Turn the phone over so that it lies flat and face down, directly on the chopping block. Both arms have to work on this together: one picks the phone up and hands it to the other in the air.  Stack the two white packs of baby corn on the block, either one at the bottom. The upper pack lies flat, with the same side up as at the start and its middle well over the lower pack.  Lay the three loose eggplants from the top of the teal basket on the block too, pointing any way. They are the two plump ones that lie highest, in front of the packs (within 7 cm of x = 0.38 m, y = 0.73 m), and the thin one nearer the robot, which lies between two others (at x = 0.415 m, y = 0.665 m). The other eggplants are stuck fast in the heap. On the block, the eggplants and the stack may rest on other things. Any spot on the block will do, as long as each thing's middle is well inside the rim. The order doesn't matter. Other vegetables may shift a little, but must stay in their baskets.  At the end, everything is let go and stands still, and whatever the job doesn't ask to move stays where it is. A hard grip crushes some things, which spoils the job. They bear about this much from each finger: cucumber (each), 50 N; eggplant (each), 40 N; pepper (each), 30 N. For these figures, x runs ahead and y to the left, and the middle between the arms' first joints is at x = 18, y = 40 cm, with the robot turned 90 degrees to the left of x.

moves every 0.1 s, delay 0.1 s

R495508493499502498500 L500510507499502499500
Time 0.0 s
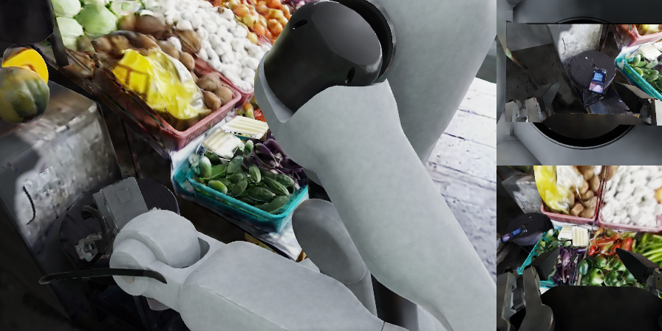C541 R543634494424559529539504592099e658587402 L440638366454560565582501557098e552589274

R489517487497505495500 L500520515498504499500
R482521479496506495460 L500526520497505498500
R480521478496506495460e500504508 L500529522496505497500e464506490
R481520477496505495460e502503514 L499527520497505498500e463504490
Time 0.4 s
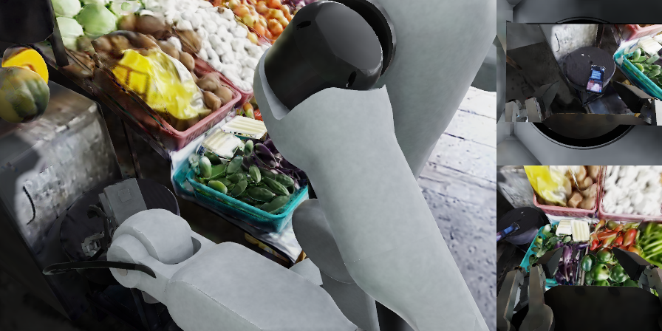C541 R540642490432565533547504588080e656590402 L440646373459563565585502552098e544592272

R481521476496504494475 L501528520497505498500
R480522477495506495487 L500529521497505498500
R480523475496505494495 L500528521497505498500
R481525474496505494500e497510561 L500529520496505497500e462508501
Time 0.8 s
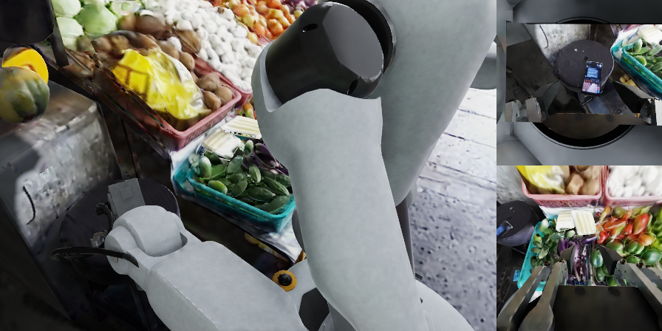C541 R533651483442573537557504582046e658591416 L440657381465567565589502545098e529596271

R480525474495504494500e486520553 L500530521496505497500e459507502
R482525476495504493500 L499529520496505498500
R482523478496505494500 L501529519497505498500
R483520480497505495500 L499525517497505498500
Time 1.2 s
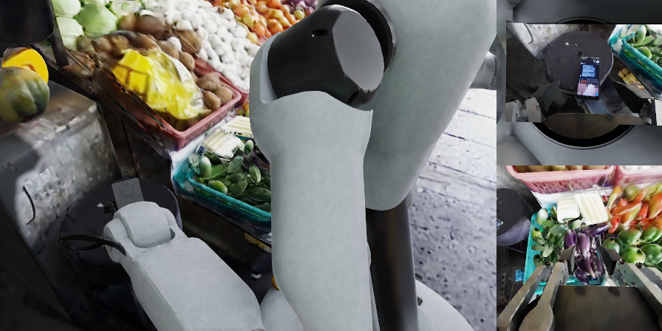C541 R527661474453580537564503576046e653598434 L440668390473572564592501539098e515600273

R486518483497504496500e476524512 L499521514497504498500e473505507
R489514487498502497500e480517510 L499516511498503499500e476501504
R493510492499501498500 L500512507
R494508493498502498500 L500510506499501499500
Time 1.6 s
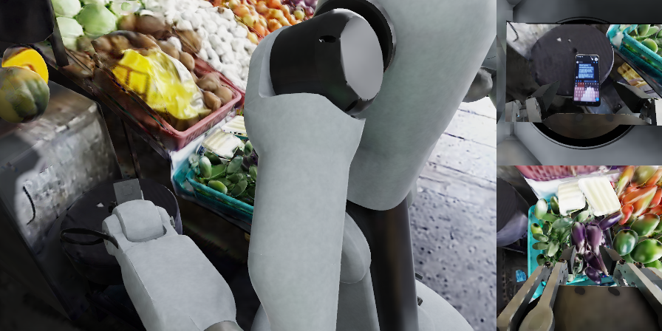C541 R523667469459583537568502573046e644607438 L439675395477574563594500534098e506603276

R495508494498502498500e488508513 L500509506
R494506495499502499500e489504521 L500508505499501500500e485497501
R496505497 L501507504499502499500e482494499
R496505495500500498500 L499505504
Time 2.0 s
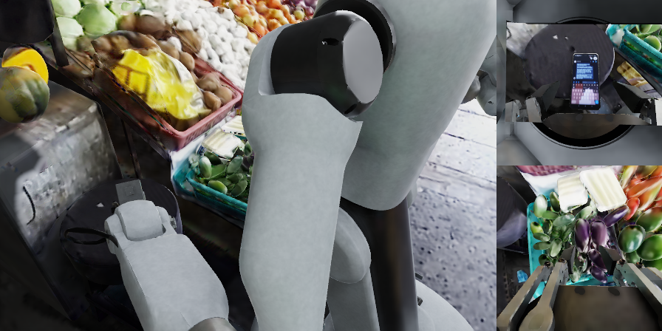C541 R521670466462585536571502570046e639611442 L440679398479575563595500532098e502604277

R497506496499501498500e490503516 L500506504
R496505496e490501523 L501506504499501500500
R497504499501500499500 L501505504e486496501
R498503498 L501502503e488495499
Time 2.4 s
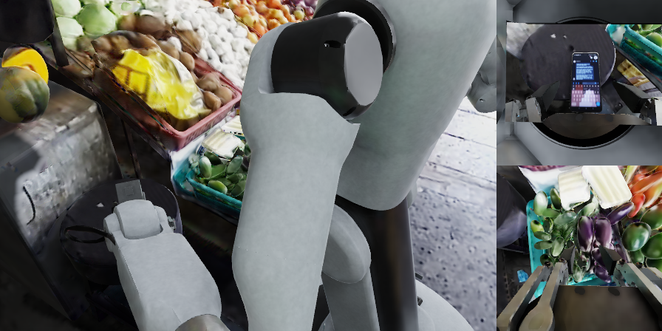C541 R519672464464586536572501570046e636612446 L439681400480576562595500531098e499604278

Re496500508
Re498499509
hold
hold
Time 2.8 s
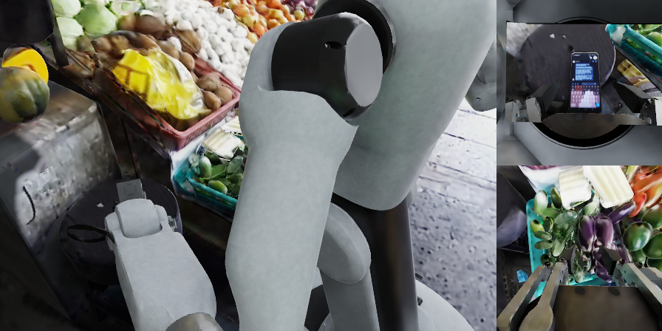C541 R519672464464586536572501569046e635612448 L439681400480576562595500531098e496603278

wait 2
R498510501500501500500 L498509505
R497520502 L496518510
R496525503e492500515 L496524511
R495524505e489500519 L496525511e490511514
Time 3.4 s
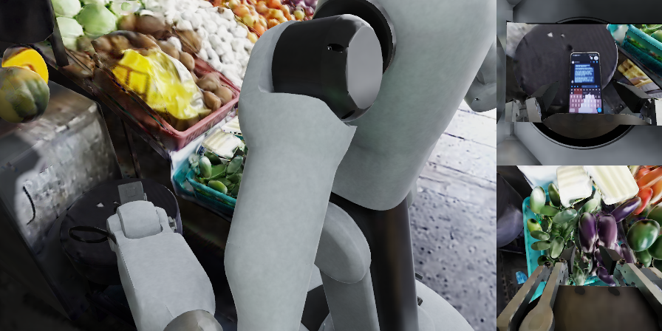C541 R518677464464586536573501569046e634612449 L438686403480576562595500531098e496605281

R494521507 L498521508e489506510
R494519507 L498516504
R496511506 L498509501
R498505503e493498514 L499505501
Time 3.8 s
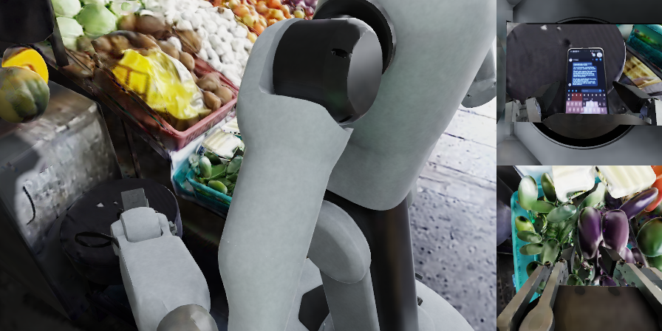C541 R516685467465586536573501569046e631613454 L438693406480576562595500531098e493608285

R498502500500501500472e494496517 L500502501500500500463
R500501501500500499472 L501501501500500500463e493496499
R499501499500500500481 L500501500500501500473e492496499
R500500500500500500487 L500501499499501500485
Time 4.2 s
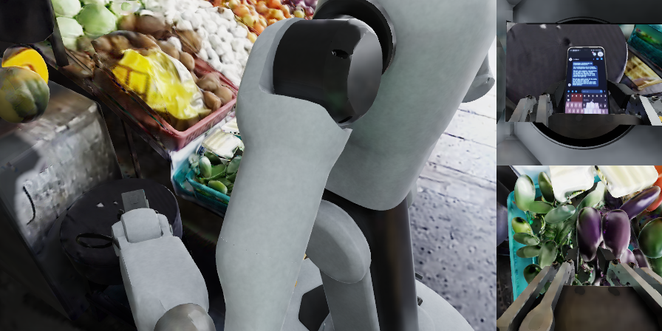C541 R515686468465586536573501568032e629612458 L437694406480576562595500531078e492608285

R500500499500500500487 L500501499500500500485
R500500499500500500487 L500501499500500500485
R500488500 L500488499
R500476499 L500475499
R498468501 L499466503
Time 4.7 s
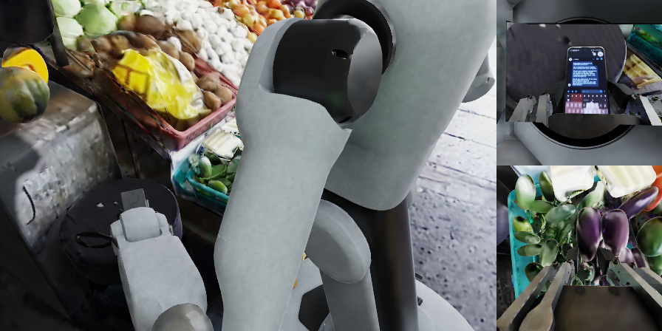C541 R516684467466587536573500568032e629612458 L438692405481577561595500531078e491607284

R498468501e499495512 L499464505
R498480502e498495512 L500477503e490488494
R497491501 L499490503e491492497
L500497502
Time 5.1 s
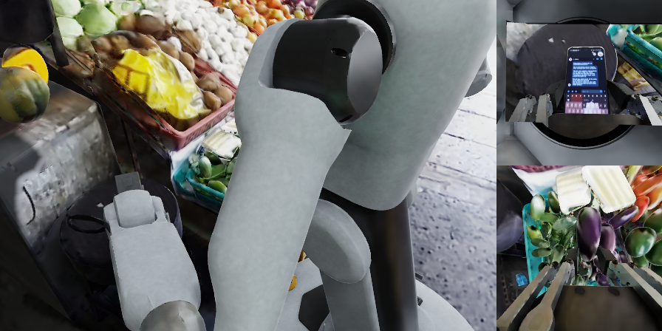C541 R515674468465586537573500568032e629611461 L437682405480576562595500531078e489603281

L501498503
L500497503
L500497502
L500498502
hold
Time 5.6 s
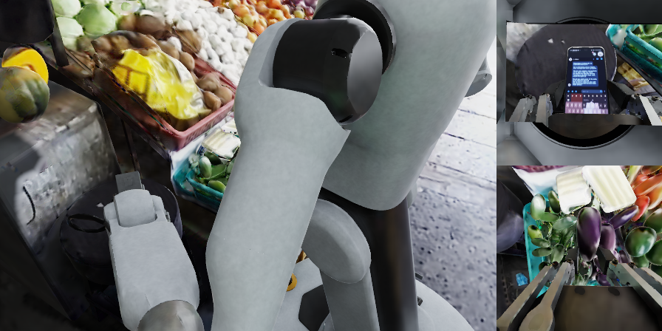C541 R515674467465586536573501568032e629611461 L438682406480576562595500530078e488602281

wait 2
R491498497500495500490 L501489491501498500490
R483496494500490501490 L501480482502496501490
R479496493500488501490e487495523 L501474478503496502490
R479497493500488500490e483493528 L503473477503496502490e504464474
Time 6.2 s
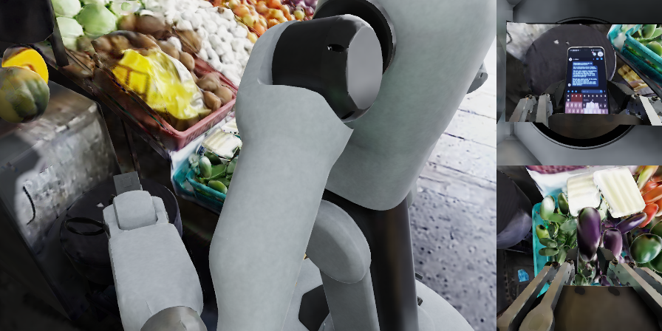C541 R510673465461586533567502575032e627610464 L438677401477575563594500534078e490597276

R477495494501487500490 L503472476503495502490e502459474
R487497497501492500490 L503484487502498502490
R487498496500493500490e487492520 L504484487502498501490
R481498493500489500490e481490526 L501478479502496501490
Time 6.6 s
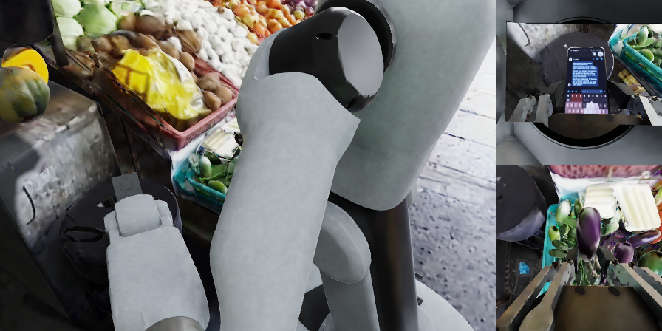C541 R504671463457586528556501583032e622609471 L438668394472572564592501539078e492586268

R475496495501487501490 L501473476503495502490e515464481
R486499497501492500490 L502483485502497502490e509476488
R485499497501493500490e483492518 L504484485501498501490
R478499493500489500490e476489523 L502476479503496502490
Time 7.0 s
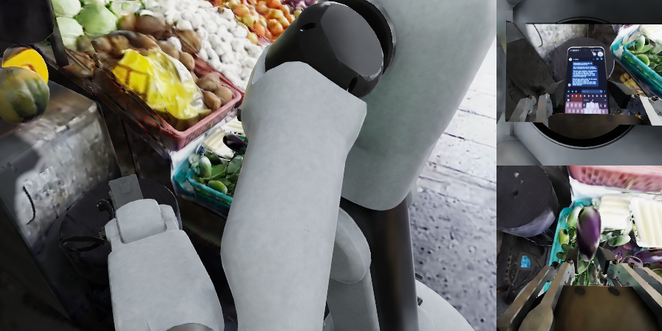C541 R496670461453586521544502590032e615606478 L439660386467569565590501544078e497575262

R474497495501487500490 L502472476504495502490
R484499498501493500490 L503484485501497501490
R481500496501493500490 L501483486501497502490
R474501493501489500490e472488520 L501476480503496502490
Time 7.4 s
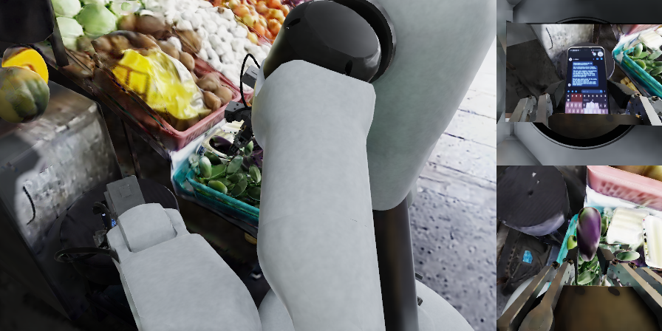C541 R487669457450586514529501596032e606603486 L439650378461565565587501550078e511568258

R468499494500487501490e465481526 L502474475503496502490
R482500500501492500490 L501484485
R481502500502493499490 L501489490501498501490
R472503493501490499490e464484517 L501486488502498501490
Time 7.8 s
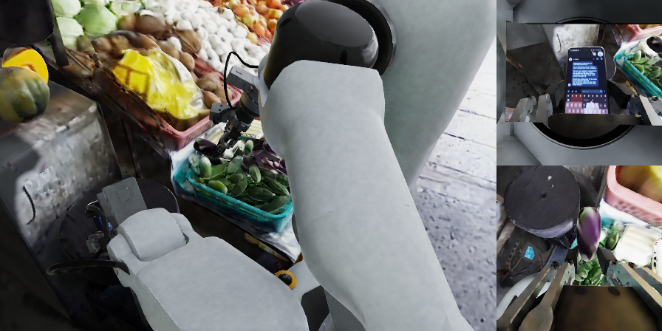C541 R477669455448585506515501599032e596598492 L440642370457562565584501554078e525563257

R464502494501488500490 L501484485502497501490
R478503500501493500490 L501490491
R479505501501494500490 L501497498
R471507496500492499490e465484508
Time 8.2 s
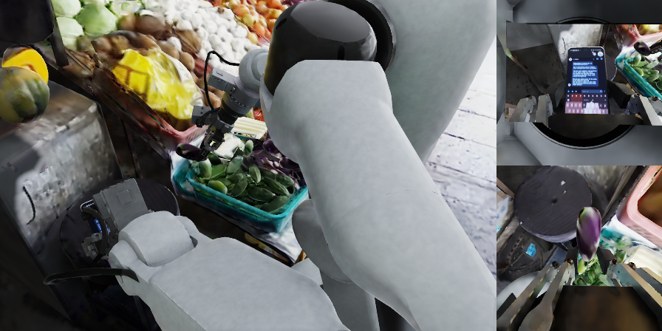C541 R467669452447585500503501600032e584594497 L440638366454560565582501557078e532560257

R464506497501491499490e458482507
R476505502502495500490
R477508502501496500490
R471511498500495499490e465487499
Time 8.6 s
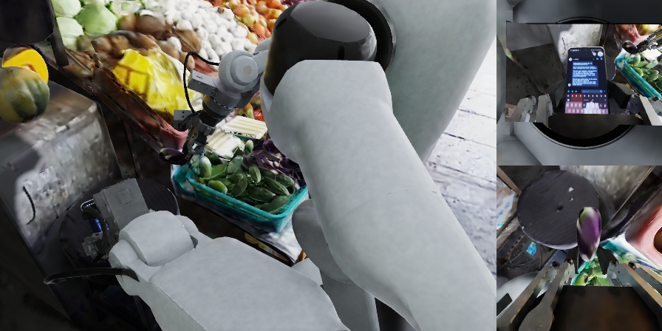C541 R454671450448585494491501600032e570588499 L440638366454560565582501557078e532560257

R464510500501495499490e458482498
R476507504502496499490
R477509503501497499490
R471511500501496499490
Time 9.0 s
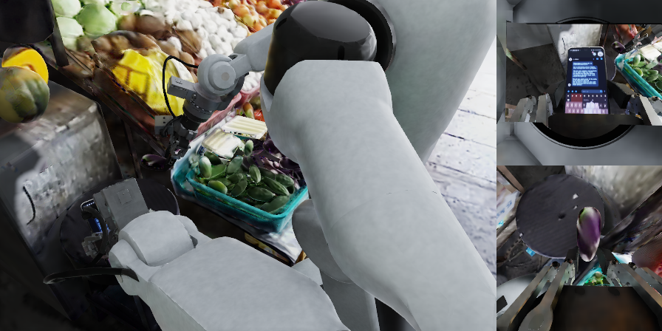C541 R443674448449586490484501599032e557583498 L440638366454560565582501557078e532560257

R465511500501495500490e459482490
R477508503e468477495
R478511507502497499490
R473515501501496499490
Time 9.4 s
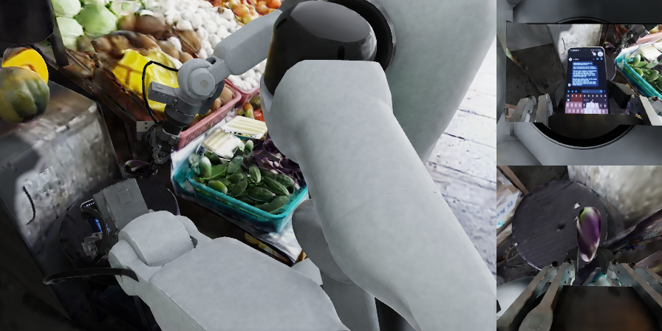C541 R432678447450586487478501597032e544578494 L440638366454560565582501557078e532560257

R469515501501497499490
R482509504e477490488
R489512506e483491491
R491517504502499500490
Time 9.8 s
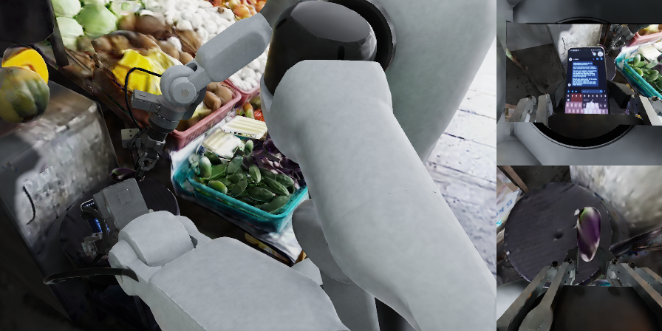C541 R423682445452586485474502597032e535577489 L440638366454560565582501557078e532560257

R493519501
R495516500
R496513500
R497508500
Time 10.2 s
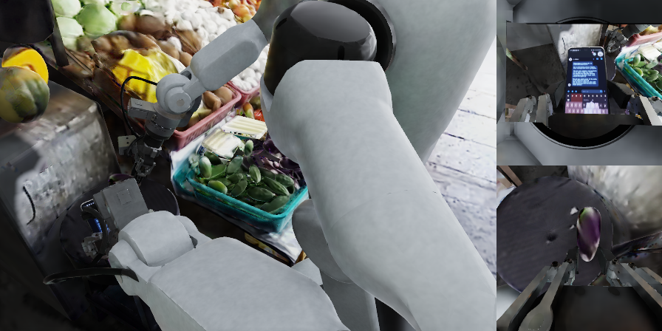C541 R420688446452586486473501596032e530578484 L440638366454560565582501557078e532560257

R499507500
R499507500e495498496
R500508499e494498496
R499507500
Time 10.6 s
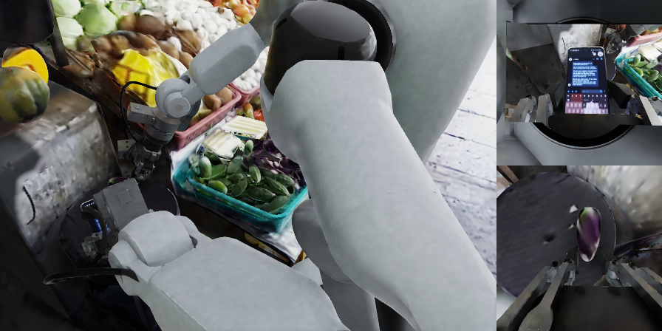C541 R419691446452586486474501596032e529579482 L440638366454560565582501557078e532560257

R498507501
R499506500
R501504500500499500518
R501502500500499500518
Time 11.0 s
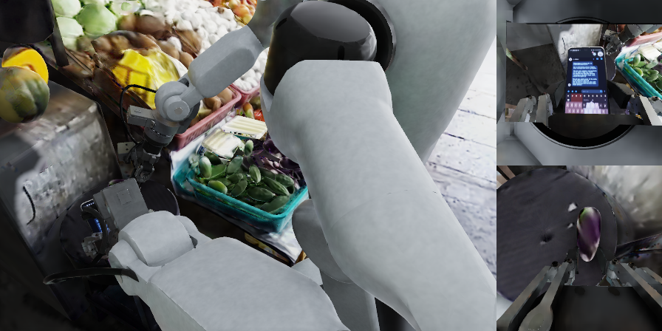C541 R418693446452586486473500596032e528579481 L440638366454560565582501557078e532560257

R501501500500500500514
R500501500500500500505
hold
hold
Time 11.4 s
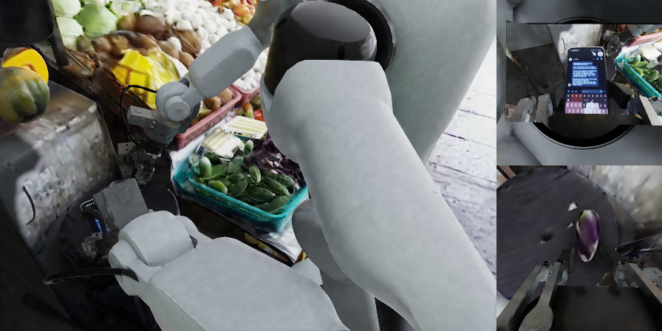C541 R419693446452586486473500596048e528579481 L440638366454560565582501557078e532560257

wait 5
R502486501
R503472501
R513459502500502500500
R526455502499503501500
R534469498499503501508
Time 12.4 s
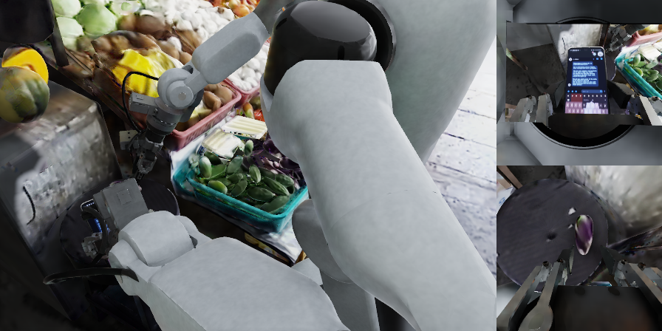C541 R423683448451587488475500597049e532574488 L440638366454560565582501557078e532560257

R535483497499504501508
R537489495499504500505
R525493497e512485512
R524492496499502501500e510482511
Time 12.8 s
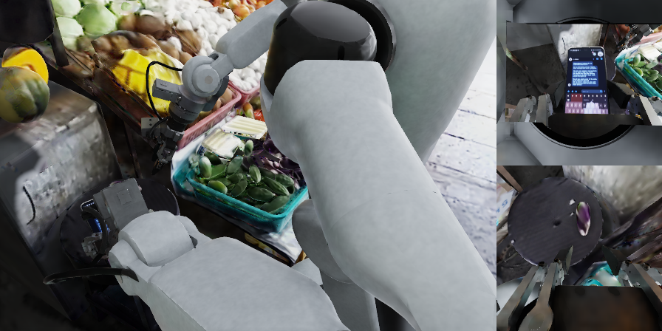C541 R435676450450586491482499598056e544571497 L440638366454560565582501557078e532560257

R530490503500504501500
R539492503500505500500
R526494498
R526495497499503500500
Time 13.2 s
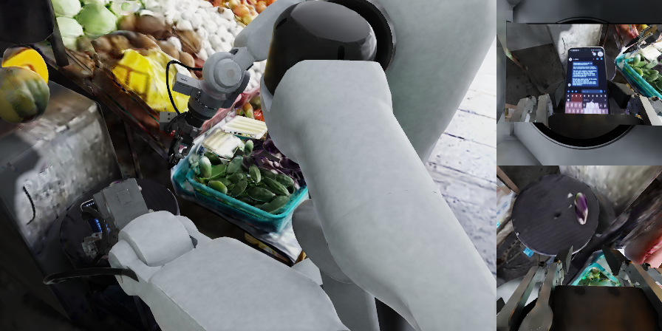C541 R446672451448585494488499599056e551566502 L440638366454560565582501557078e532560257

R532494503499506500500e521492510
R538494503499506500500e525492511
R526495500
R525496502499504499500
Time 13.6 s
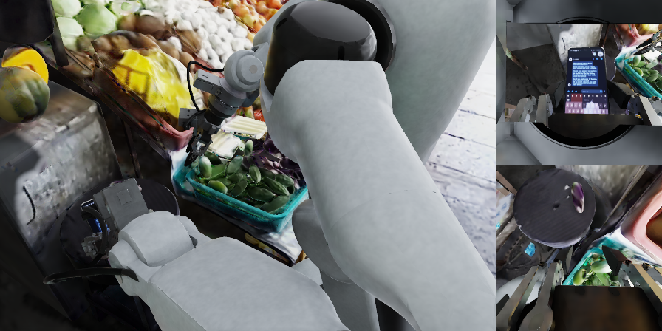C541 R459670452447585497495500600056e561564506 L440638366454560565582501557078e532560257

R530495507500507500500
R537496507500508500500
R528498500499504499500
R526499502499505499500
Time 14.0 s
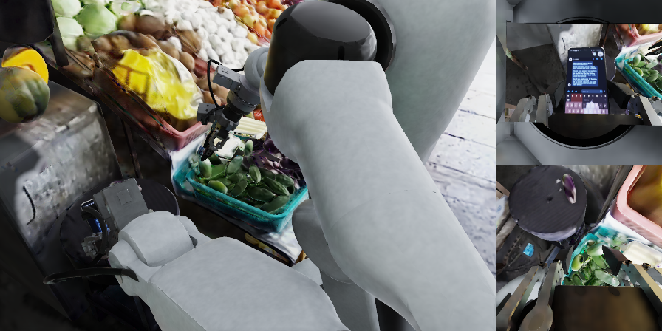C541 R471669455447585502505500600056e570564509 L440638366454560565582501557078e532560257

R530498508500508500500e531506502
R538499508499509499500e537507502
R525498502498505500500
R522498505499506500500
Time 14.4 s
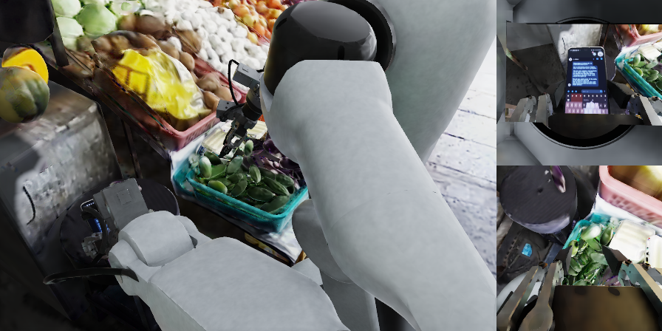C541 R482669459449585507514500599056e580565510 L440638366454560565582501557078e532560257

R529499510500509500500
R536501511500510499500
R526502505499506499500
R524502506499506499500e525503497
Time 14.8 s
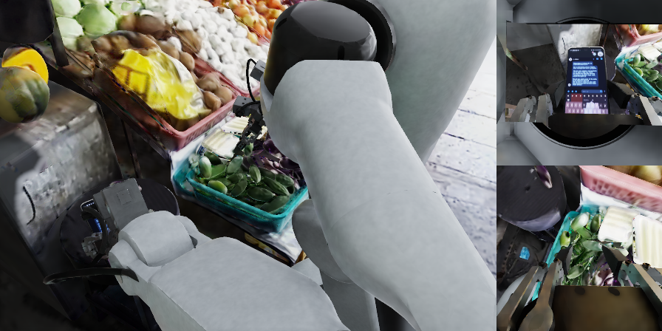C541 R494668463450585513527501596056e591565510 L440638366454560565582501557078e532560257

R529502512500509499500e530503495
R534502514499512499500
R522501508499508500500
R522502508500507500500
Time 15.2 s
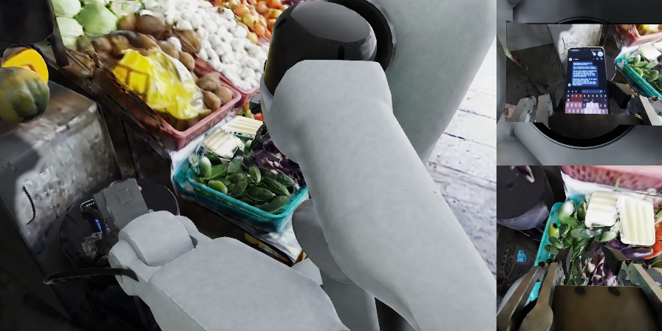C541 R505669468453586519539501592056e602565508 L440638366454560565582501557078e532560257

R527502511500509499500
R529504511499509498500
R521502508499507499500
R515502505500504500500
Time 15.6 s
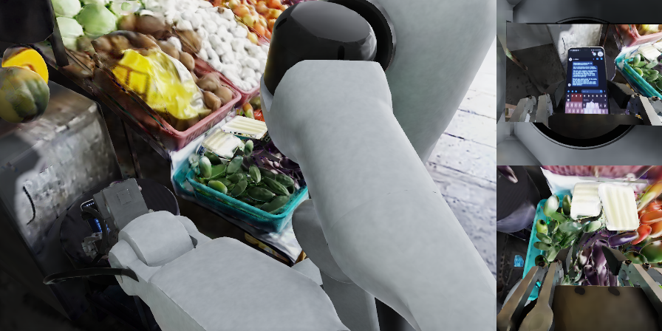C541 R514670473455586525550501587056e608564507 L440638366454560565582501557078e532560257

R513502503500503500500e512501496
R513502503500504499500
R509500504500504499500
R506499503
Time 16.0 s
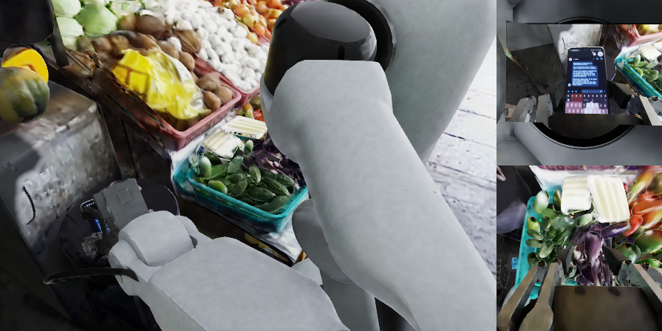C541 R519671475457586527554500584056e613563506 L440638366454560565582501557078e532560257

R507500503500502500500
R507500502499502500500
R507501502499502500500
R507501502500503500500
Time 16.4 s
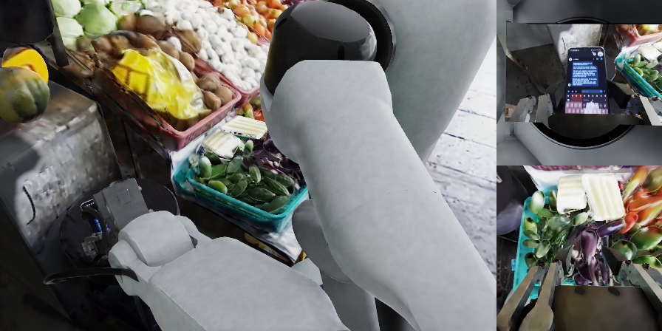C541 R522671476458586528557501582056e615563505 L440638366454560565582501557078e532560257

R506501501
R503500499
hold
hold
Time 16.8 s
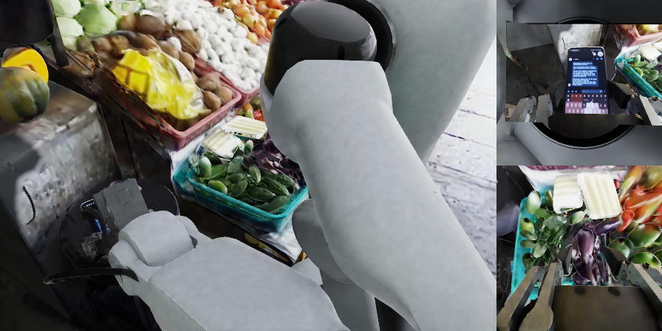C541 R523671477459586529559501581056e616563505 L440638366454560565582501557078e532560257

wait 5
R500510502500497500500
R499521503500494500500
R499526507500495499500
R496526507500496499500
R493522508
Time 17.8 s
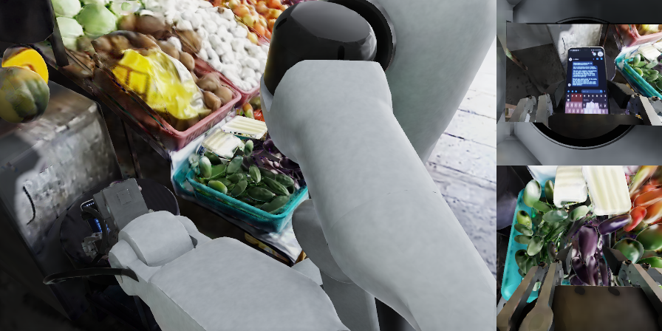C541 R522677477457586526554502584056e615563505 L440638366454560565582501557078e532560257

R493519508
R495512506
R498506504e500507498
R499503502500500500465e502505498
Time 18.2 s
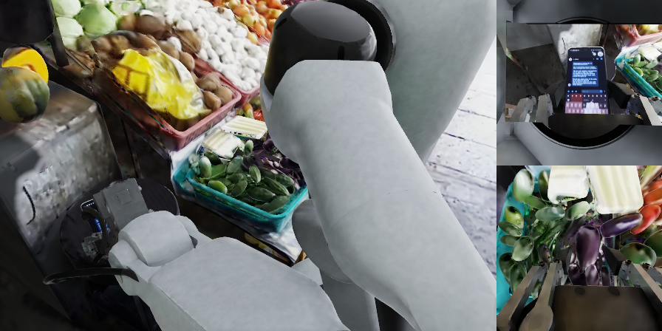C541 R520685479457587525552501586056e611567505 L440638366454560565582501557078e532560257

R498501501500500500465
R498500502501500500475
R498500502501500500483
R499500502500500500483
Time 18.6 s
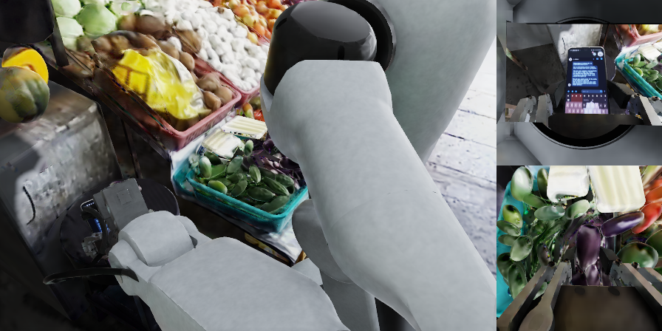C541 R520685479457587525552501585038e611568505 L440638366454560565582501557078e532560257

R499500502500500500483
R492494501
R486489500
R483480500
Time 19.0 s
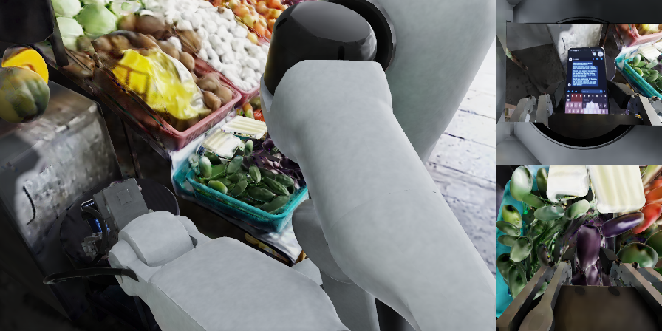C541 R519685480458587525552500585038e611568505 L440638366454560565582501557078e532560257

R486476498
R492474498
R496475498
R498485499
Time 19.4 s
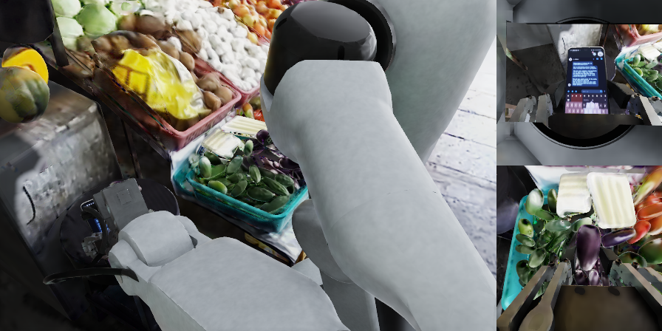C541 R515676479457587526552500585038e610566506 L440638366454560565582501557078e532560257

R498494499e505501498
Re504503498
hold
hold
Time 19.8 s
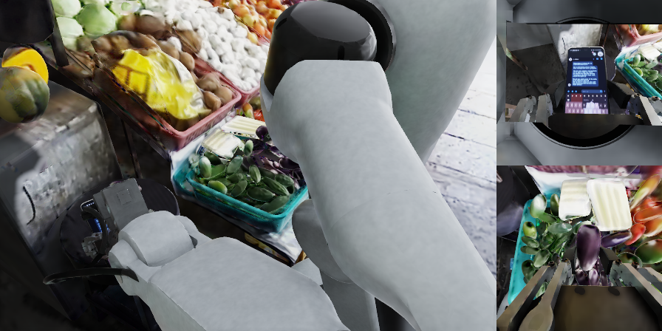C541 R514673479457587525552501585038e612565505 L440638366454560565582501557078e532560257

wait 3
R490497493500496501490
R479495486500492501490
R471494481500490501490
R468493481500489501490
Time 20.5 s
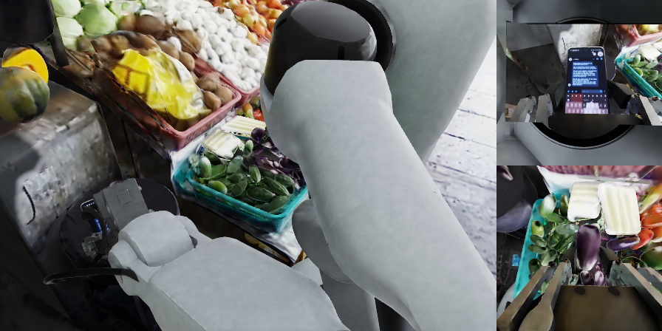C541 R511673476455587523547501588038e610566506 L440638366454560565582501557078e532560257

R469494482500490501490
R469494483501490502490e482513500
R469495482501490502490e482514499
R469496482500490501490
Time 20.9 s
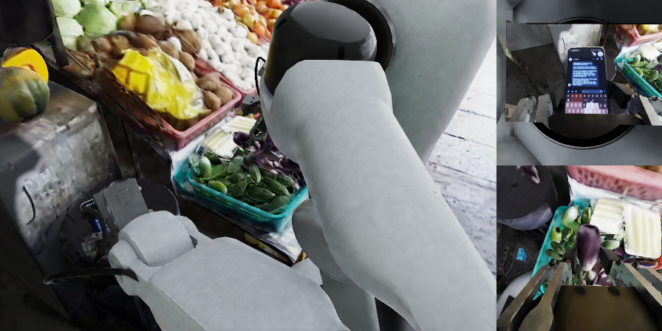C541 R497670467451586515530501595038e600570507 L440638366454560565582501557078e532560257

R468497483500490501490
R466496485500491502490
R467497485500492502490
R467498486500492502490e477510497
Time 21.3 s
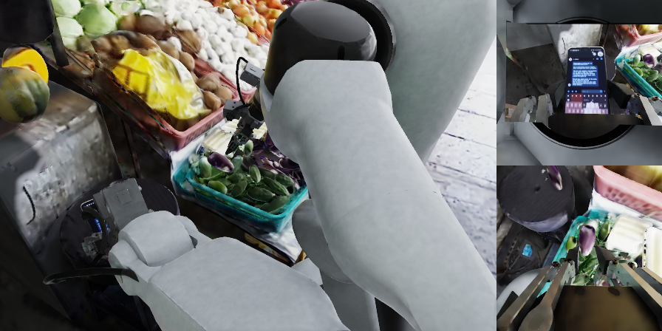C541 R484669459448585507516501599027e590574507 L440638366454560565582501557078e532560257

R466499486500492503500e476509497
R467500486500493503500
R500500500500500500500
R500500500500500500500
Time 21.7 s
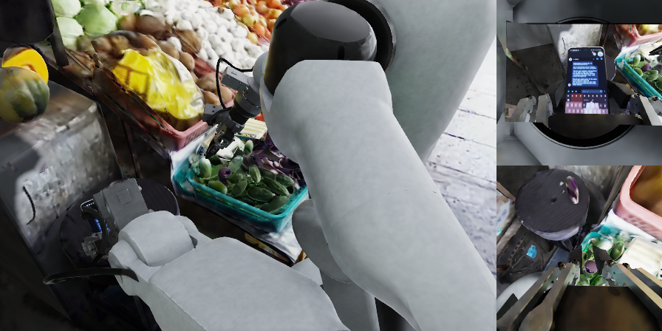C541 R473668453444583502506502600021e581577506 L440638366454560565582501557078e532560257

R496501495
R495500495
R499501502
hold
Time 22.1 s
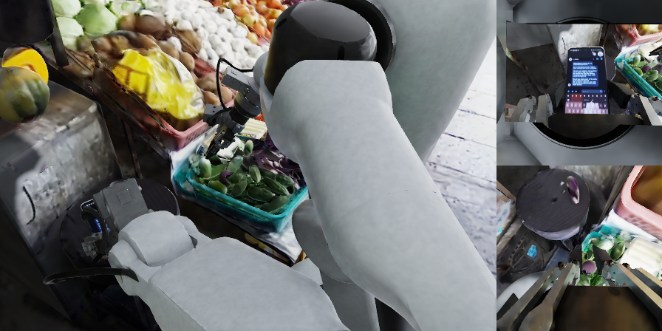C541 R473668452444583501505502600021e581577506 L440638366454560565582501557078e532560257

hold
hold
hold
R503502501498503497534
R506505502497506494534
